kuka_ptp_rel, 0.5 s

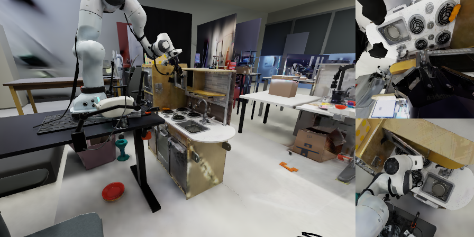R joints 21 15 -17 -127 -22 166 40, 650 48 362, 43 -12 -89, 25 97 0, 18. Camera -20 -1099 480, 45 82 -34, 88 -48 0

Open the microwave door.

PTP_REL {A1 8.84, A2 -6.73, A3 2.94, A4 -3.00, A5 2.43, A6 -17.19, A7 29.05}
GRIP(0.2)
